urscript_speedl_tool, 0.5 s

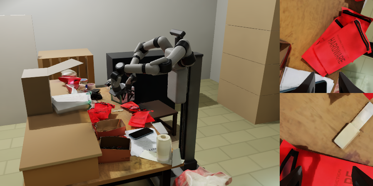R -116 780 1969, -19 96 -21, -80 -3 60, 52. L -135 642 1672, 20 85 49, 67 -48 56, 25. Camera 880, 0 34 94, 100 0 0

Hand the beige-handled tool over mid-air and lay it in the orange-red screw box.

speedl(in_tool([0.011, 0.023, 0.073, -0.19, 0.17, 0.66]), a=5) # right
rq_move(146) # right
speedl(in_tool([-0.001, 0.000, 0.001, 0.01, 0.00, -0.01]), a=5) # left
rq_move(183) # left
